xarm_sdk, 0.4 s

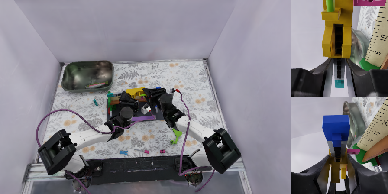R 371 -54 205, 88 39 -26, -26 -4 -96, 33. L 354 62 204, 97 -17 -18, -19 -3 -98, 22. Camera -81 -27 966, 48 -3 -88, -4 -100 1
right.set_servo_cartesian([371.0, -53.8, 205.0, -104.9, 4.1, -67.1])
right.set_gripper_position(299)
left.set_servo_cartesian([353.9, 61.8, 204.3, -100.4, -3.6, -99.3])
left.set_gripper_position(198)

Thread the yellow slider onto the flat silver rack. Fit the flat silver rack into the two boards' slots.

right.set_servo_cartesian([372.3, -57.4, 203.1, -105.5, 4.6, -68.3])
right.set_gripper_position(0)
left.set_servo_cartesian([354.8, 66.0, 201.3, -100.6, -2.6, -97.8])
left.set_gripper_position(0)
